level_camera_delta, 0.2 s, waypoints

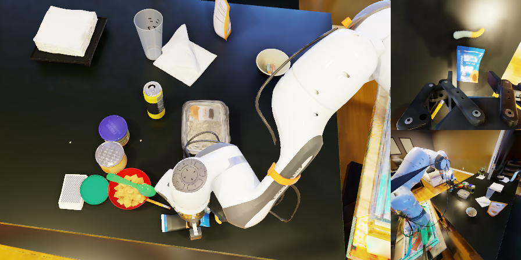R -1 980 225, 2 100 -1, 17 -1 -99, 66. Camera 1011, 1 89 46, 100 -1 0

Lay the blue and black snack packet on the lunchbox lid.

R489515499502502501500
